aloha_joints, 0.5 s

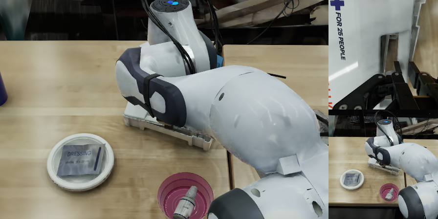R joints -10 10 7 -109 -1 118 -55, 597 -42 57, -1 1 -100, -78 62 1, 18. Camera -16 208 900, 60 -23 -77, -37 -93 -1
[-0.182, 0.172, 0.115, -1.894, -0.014, 2.065, -0.965, 0.20]

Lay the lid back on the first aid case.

[-0.183, 0.165, 0.114, -1.905, -0.015, 2.078, -0.965, 0.00]
